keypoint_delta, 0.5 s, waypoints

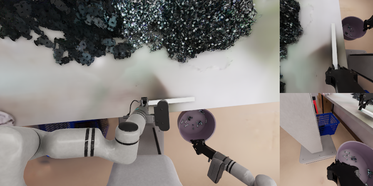R 305 692 -405, -50 86 9, 17 0 99, 2. L 36 599 -156, 21 98 2, 9 0 -100, 19. Camera 628, 1 99 -17, 100 -1 0

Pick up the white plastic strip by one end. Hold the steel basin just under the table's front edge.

R503475495501500505499500496 L499510503500500519503500481
